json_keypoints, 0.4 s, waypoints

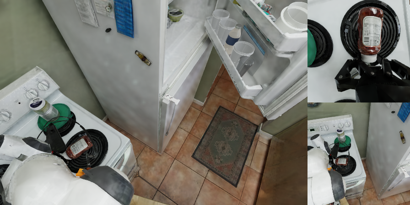R 215 531 38, 17 -15 -97, -57 -82 3, 65. Camera 130 35 878, 53 14 -84, 26 -97 0
{"arm": {"points": [195.0, 548.3, 154.5, 239.6, 565.6, 36.5, 191.0, 495.4, 38.7]}}

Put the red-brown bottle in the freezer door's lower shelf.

{"arm": {"points": [195.3, 543.2, 151.3, 241.2, 563.8, 34.2, 191.1, 493.8, 33.8]}}
